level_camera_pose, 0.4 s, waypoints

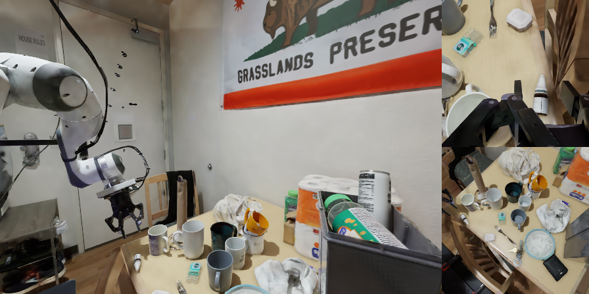R -340 410 633, 53 69 -49, -82 27 -51, 48. Camera 534, 0 12 99, 100 0 0
R415602408553569451418527449048

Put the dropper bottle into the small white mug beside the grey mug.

R416605410556565448420524445048
